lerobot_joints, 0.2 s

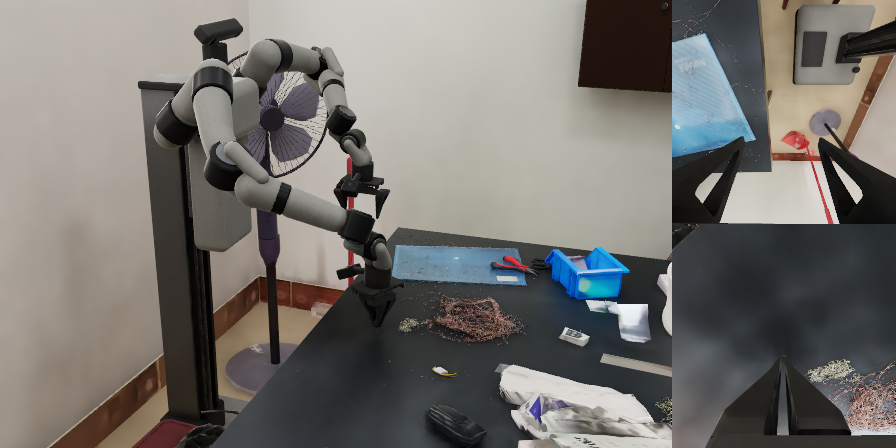R joints -45 43 -53 -75 -45 -40 -62, 465 -232 23, 0 0 -100, 47 88 0, 5. L joints -54 72 -75 -141 -6 57 -58, 300 172 123, -2 -1 -100, -100 2 2, 89. Camera 898 -1726 815, -31 89 -34, 94 33 0
{"right_j1.pos": -45.4, "right_j2.pos": 42.7, "right_j3.pos": -53.1, "right_j4.pos": -74.6, "right_j5.pos": -45.1, "right_j6.pos": -40.3, "right_j7.pos": -61.9, "right_grip.pos": 5, "left_j1.pos": -54.0, "left_j2.pos": 72.2, "left_j3.pos": -75.4, "left_j4.pos": -140.9, "left_j5.pos": -6.5, "left_j6.pos": 57.4, "left_j7.pos": -57.9, "left_grip.pos": 99}

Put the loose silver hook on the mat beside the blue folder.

{"right_j1.pos": -46.2, "right_j2.pos": 42.1, "right_j3.pos": -55.5, "right_j4.pos": -79.9, "right_j5.pos": -38.9, "right_j6.pos": -28.1, "right_j7.pos": -67.4, "right_grip.pos": 3, "left_j1.pos": -54.0, "left_j2.pos": 72.2, "left_j3.pos": -75.4, "left_j4.pos": -140.9, "left_j5.pos": -6.5, "left_j6.pos": 57.4, "left_j7.pos": -57.9, "left_grip.pos": 99}
